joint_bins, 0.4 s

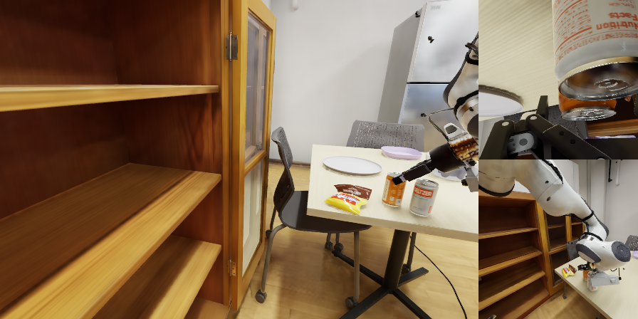R joints -19 41 -21 -109 95 131 -134, 593 -323 94, 68 27 -68, -36 93 2, 87. Camera 100 398 385, 90 -31 -30, -33 -94 0

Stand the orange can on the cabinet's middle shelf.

127 131 129 131 129 127 128 255
